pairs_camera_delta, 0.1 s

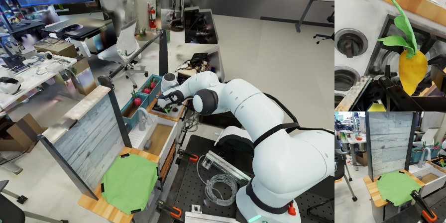R -21 -59 1295, -10 43 90, -100 -5 -8, 59. Camera 911, 0 -72 -69

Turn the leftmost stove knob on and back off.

position x=+1 y=-2 z=-1 rotation rx=+0.2 ry=+0.0 rz=+0.1 grip=+1
